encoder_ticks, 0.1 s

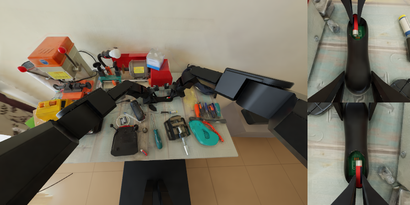R joints -55 21 80 -50 -28 57 24, 585 -104 28, -5 37 -93, 100 10 -1, 9. L joints 39 -14 -53 49 13 -53 -13, 570 6 13, 7 -70 -71, -100 -9 0, 42. Torso joints 20. Base. Camera 216 25 594, 49 -1 -87, 0 -100 1
1418,2288,2961,1482,1731,2695,2322,9,2493,1891,1447,2608,2200,1441,1903,42,20,0,0,2048

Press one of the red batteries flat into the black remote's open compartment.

1420,2281,2961,1480,1732,2687,2332,22,2490,1893,1445,2607,2201,1444,1892,35,20,0,0,2048
